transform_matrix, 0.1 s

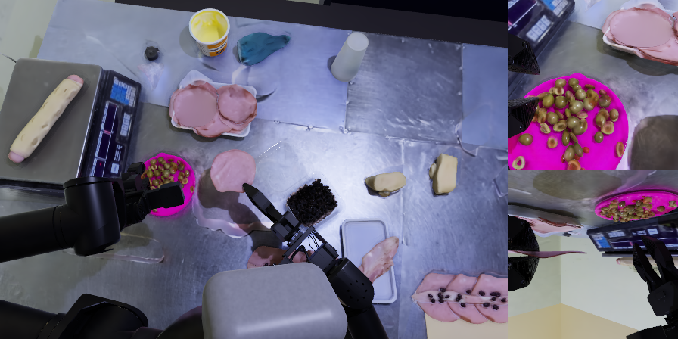R 356 69 108, 61 79 -1, 0 0 100, 4. L 361 344 83, 56 14 -82, -77 -28 -57, 26. Camera 154 20 991, 28 4 -96, 14 -99 0
right matrix: -0.791 0.004 0.612 0.356 0.612 0.003 0.791 0.069 0.001 1.000 -0.005 0.108; gripper: 0.004
left matrix: 0.309 -0.770 0.559 0.361 -0.950 -0.282 0.137 0.344 0.052 -0.573 -0.818 0.083; gripper: 0.026

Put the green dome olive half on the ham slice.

right matrix: -0.790 0.004 0.613 0.356 0.613 0.003 0.790 0.069 0.001 1.000 -0.005 0.108; gripper: 0.000
left matrix: 0.348 -0.803 0.484 0.341 -0.930 -0.360 0.071 0.327 0.117 -0.475 -0.872 0.097
